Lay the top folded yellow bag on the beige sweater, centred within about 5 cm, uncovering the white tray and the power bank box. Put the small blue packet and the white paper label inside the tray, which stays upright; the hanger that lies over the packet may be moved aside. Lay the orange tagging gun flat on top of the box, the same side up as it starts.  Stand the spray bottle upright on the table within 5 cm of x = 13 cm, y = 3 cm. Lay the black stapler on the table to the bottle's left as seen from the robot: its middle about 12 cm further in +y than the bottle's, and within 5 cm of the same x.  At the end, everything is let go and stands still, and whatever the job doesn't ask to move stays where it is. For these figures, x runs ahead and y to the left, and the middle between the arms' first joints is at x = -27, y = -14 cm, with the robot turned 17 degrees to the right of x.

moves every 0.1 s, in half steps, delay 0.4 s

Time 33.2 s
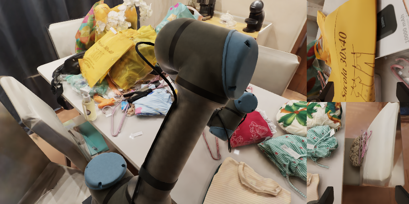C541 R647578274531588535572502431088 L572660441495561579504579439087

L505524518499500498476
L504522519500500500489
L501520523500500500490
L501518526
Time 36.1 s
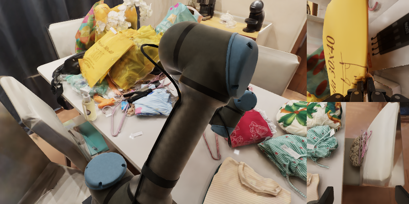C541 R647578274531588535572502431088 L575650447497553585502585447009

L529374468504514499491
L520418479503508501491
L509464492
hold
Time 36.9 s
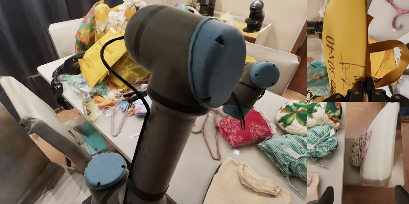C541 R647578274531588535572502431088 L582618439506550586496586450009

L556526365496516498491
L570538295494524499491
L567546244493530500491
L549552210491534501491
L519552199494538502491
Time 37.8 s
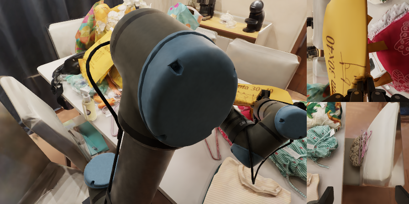C541 R647578274531588535572502431088 L596631371530556578481583448009

L436526360500524500491
L457516416500514500491
L481504465
L495500493
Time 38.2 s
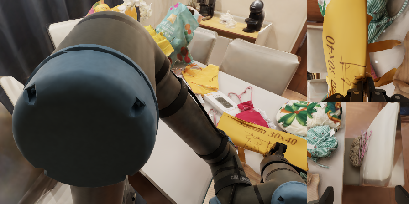C541 R647578274531588535572502431088 L587639332543558570470582451009

hold
hold
hold
L494508495
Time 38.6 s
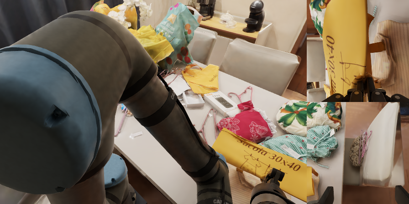C541 R647578274531588535572502431088 L582641322547558567467582453009

L490518490
L489526483
L490528485
L489526483
L489526483
L486524480
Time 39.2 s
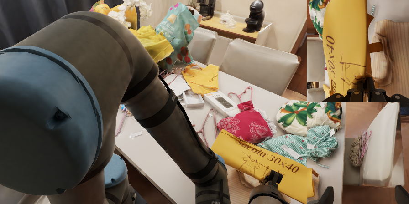C541 R647578274531588535572502431088 L581643320547558567467582453009

L486524480
L485522479497500502491
L484522477
L483520475495500503491
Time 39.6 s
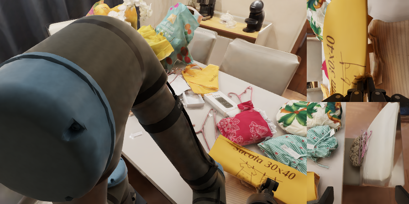C541 R647578274531588535572502431088 L579648317547558567467582453009

L483518475495500503491
L483518478495500506491
L483516475495500503491
L483518475495500503491
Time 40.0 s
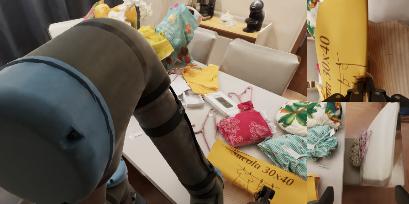C541 R647578274531588535572502431088 L575652313546560566466580451009

L483518475493500505491
L484520477492502506491
L484518477492502506491
L485520479492500506491
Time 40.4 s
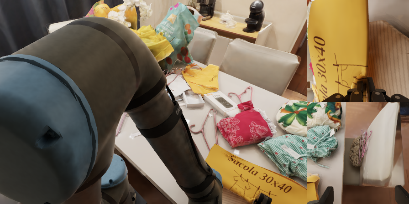C541 R647578274531588535572502431088 L573655309544562564464578449009

L485520479492500506491
L488522479493500505491
L488522479493500505491
L486526480493500505491
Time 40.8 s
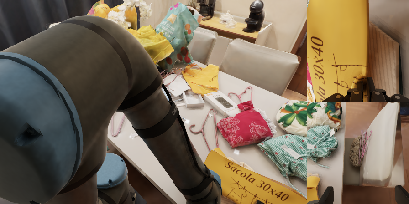C541 R647578274531588535572502431088 L570658305542567561461574445009

L486526480492500506491
L491516487495500503520
L497508495497500502520
L502500499500500500520
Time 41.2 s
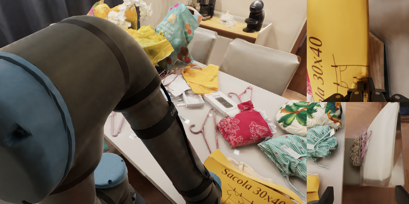C541 R647578274531588535572502431088 L568662301540571558459570442009

L502500499500500500510
hold
hold
hold
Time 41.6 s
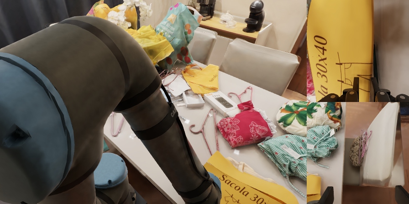C541 R647578274531588535572502431088 L567665300539573556458568440029

hold
hold
hold
hold
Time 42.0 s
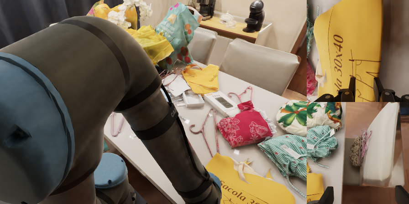C541 R647578274531588535572502431088 L567664300539573556458568440029

L493488490
L485478481
L483462475497500499500
L484458477496500501500
L488432482490500507500
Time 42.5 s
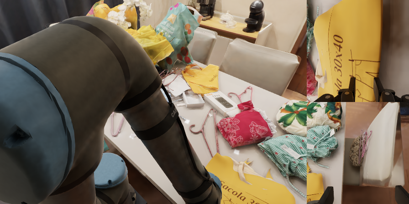C541 R647578274531588535572502431088 L566664299539573556458568440029

L490412485485500510500
L486394505480500514500
L477398520477500513500
L469404543475500517500
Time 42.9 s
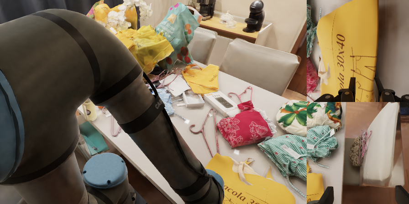C541 R647578274531588535572502431088 L563657295537575554457566439029

L465412555475500517500
L478446542483500511500
L491478518492500503500
hold
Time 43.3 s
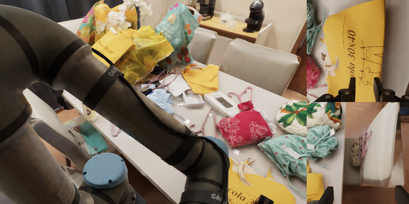C541 R647578274531588535572502431088 L559638298530585543451553430029

hold
hold
hold
L501502504
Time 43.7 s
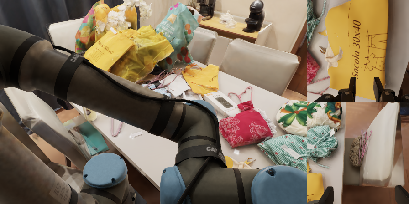C541 R647578274531588535572502431088 L557631303526589537449545427029

L501506516501496502500
L504512534501494504500
L503518554499488506500
L502526571496486508500
L501532587496482508500
L497536602495480511500
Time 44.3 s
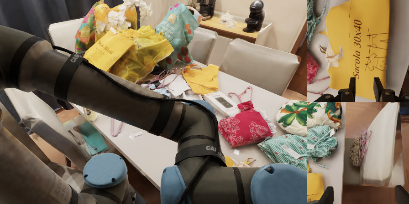C541 R647578274531588535572502431088 L557632306524589538450545426029

L489540614493478512500
L478544624492476513500
L468548631491474511500
L458548633488470511500
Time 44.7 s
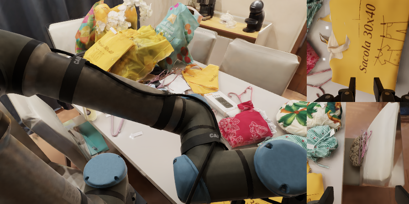C541 R647578274531588535572502431088 L557637321516591538456541420029

L444550635487470509500
L433550633486468507500
L421552629485468506500
L410552624483468504500
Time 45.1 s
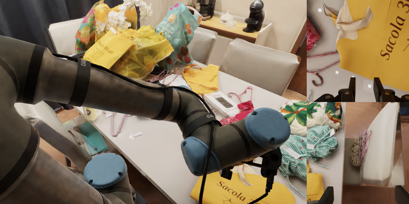C541 R647578274531588535572502431088 L552646344503594534467533411029

L399552615484468501500
L392548605486468500500
L388546591484468499500
L386544581485468496500
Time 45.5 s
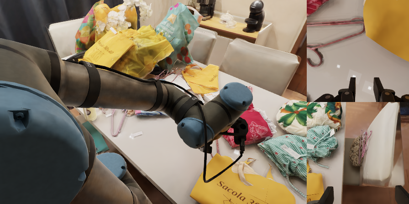C541 R647578274531588535572502431088 L538655368493597524485523404029

L384544567487468495500
L386540556488470493500
L390538544490472492500
L396534535492474491500
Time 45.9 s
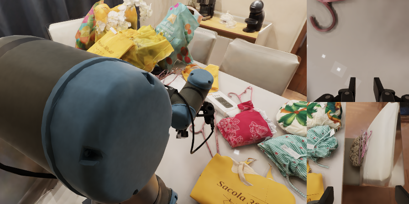C541 R647578274531588535572502431088 L515664388491599511508512401029

L404530527493476493500
L413526518493478493500
L423522511495482493500
L435520508497484492500
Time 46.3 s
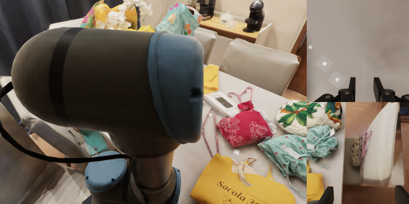C541 R647578274531588535572502431088 L497670395494600505524506403029

L450516505498488494500
L463512503498490497500
L478506500499494498500
L490504500
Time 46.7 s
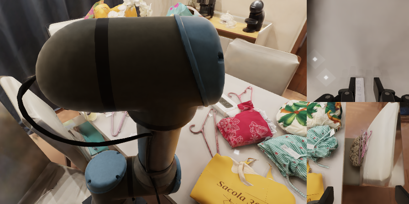C541 R647578274531588535572502431088 L483675398498600501536502407029

hold
hold
hold
hold
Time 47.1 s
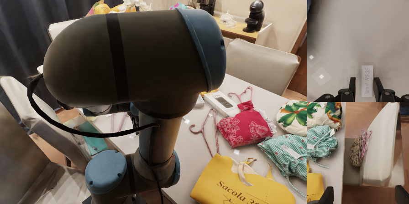C541 R647578274531588535572502431088 L478676399500600500541500409029

L501502497
L501502497
L501502497
L499502498
L499504496
L499504496
L501504497
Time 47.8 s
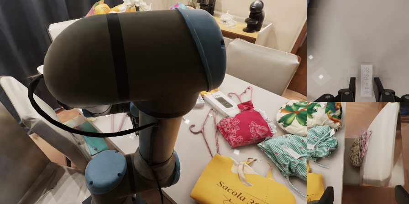C541 R647578274531588535572502431088 L478677398500600500541500409029

L501502497
hold
L501502497
hold
L500504500
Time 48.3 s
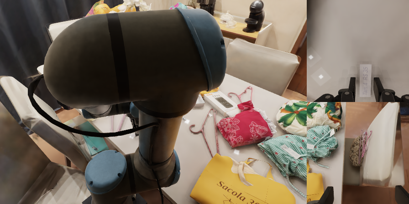C541 R647578274531588535572502431088 L478677398500600500541500409029

hold
hold
L499502498
hold
L500502500
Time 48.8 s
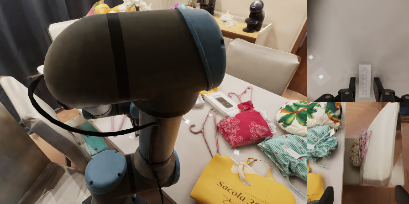C541 R647578274531588535572502431088 L478678397500600500541500409029

hold
L500502500
hold
hold
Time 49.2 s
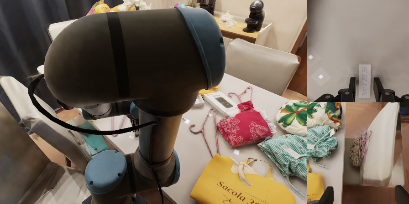C541 R647578274531588535572502431088 L477678397500600500541500409029

L500502500
hold
hold
L500502500
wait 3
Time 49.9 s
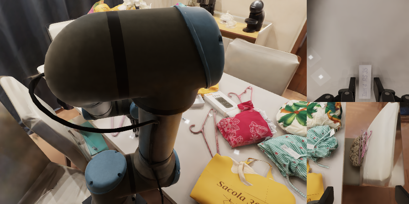C541 R647578274531588535572502431088 L477678397500600500541500409029

L500502500
hold
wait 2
L500502500
hold
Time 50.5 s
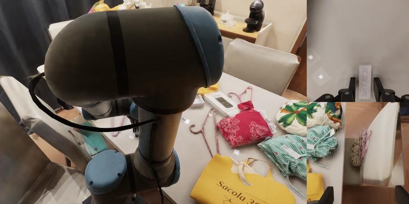C541 R647578274531588535572502431088 L477679397500600500541500409029

hold
hold
L500502500
hold
hold
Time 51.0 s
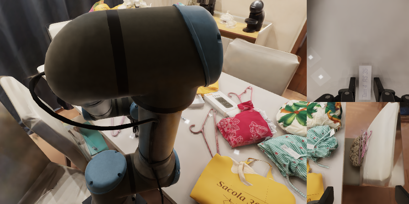C541 R647578274531588535572502431088 L477679397500600500541500409029

hold
hold
L500502500
hold
hold
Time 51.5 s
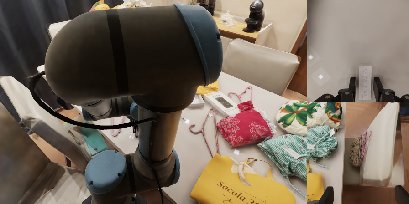C541 R647578274531588535572502431088 L477679397500600500541500409029

hold
L500502500
hold
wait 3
L500502500
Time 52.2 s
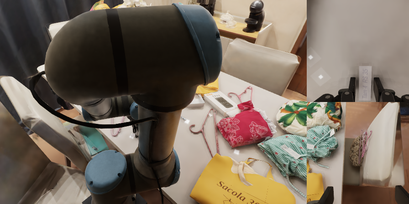C541 R647578274531588535572502431088 L477680397500600500541500409029

hold
hold
L500500500
L500500500
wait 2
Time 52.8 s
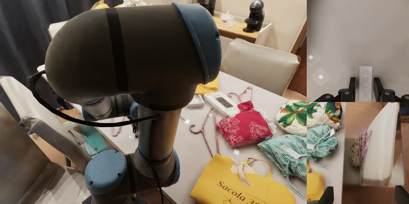C541 R647578274531588535572502431088 L478679397500600500541500409029

hold
hold
L500500500500500500471
L500500500500500500471
